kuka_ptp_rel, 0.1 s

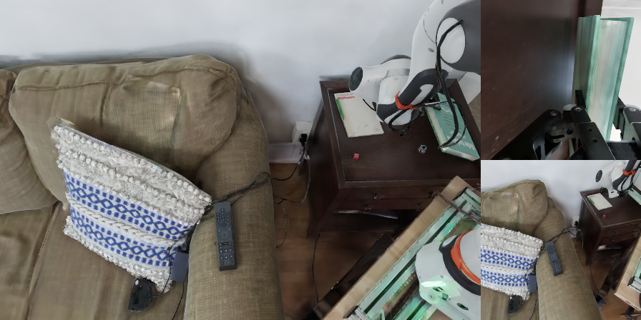R joints -22 46 -11 -117 -69 121 -116, 305 -434 80, -55 -70 -46, -23 -40 89, 28. Camera 209 473 965, 36 -31 -88, -65 -76 0

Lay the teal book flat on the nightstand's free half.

PTP_REL {A1 -0.03, A2 0.04, A3 0.06, A4 0.05, A5 0.01, A6 -0.05, A7 0.01}
GRIP(0.0)
